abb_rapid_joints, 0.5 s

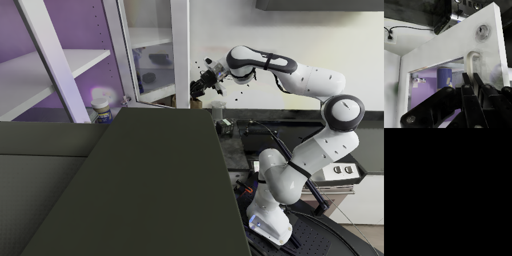R joints 46 -42 -43 -127 26 121 -72, 481 83 579, 32 77 -55, -92 39 1, 10. Camera -127 609 989, 59 -55 -59, -68 -73 0
MoveAbsJ [46.3,-41.8,-42.9,-126.8,26.1,121.2,-71.8], vmax, fine, tool0;
g_MoveTo 9.6;

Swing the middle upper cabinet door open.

MoveAbsJ [49.7,-39.4,-48.7,-121.5,26.0,116.8,-75.8], vmax, fine, tool0;
g_MoveTo 0.0;
